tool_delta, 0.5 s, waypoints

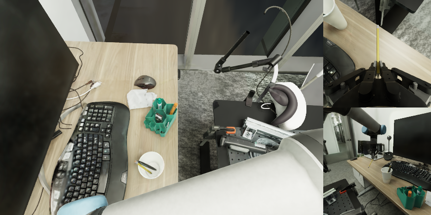R -102 590 -159, 28 94 19, 54 0 -84, 7. Camera 727, 0 89 46, 100 0 0

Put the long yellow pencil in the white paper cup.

R600415435497436551493
